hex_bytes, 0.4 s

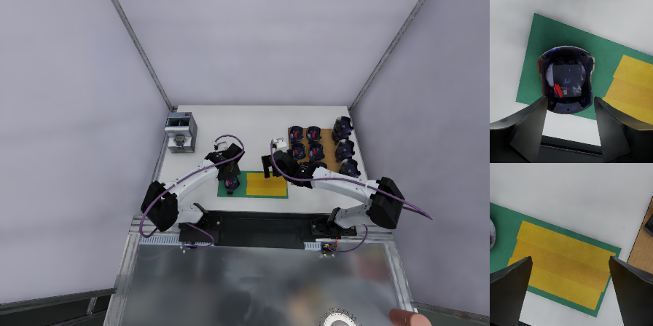R 106 819 419, -27 64 72, 95 7 30, 86. L -103 865 403, -6 89 45, 95 -9 30, 52. Camera 966, -3 88 47, 100 3 0

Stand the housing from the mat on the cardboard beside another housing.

7EE6268A47F8812810019A8640587A8C577E8501A5
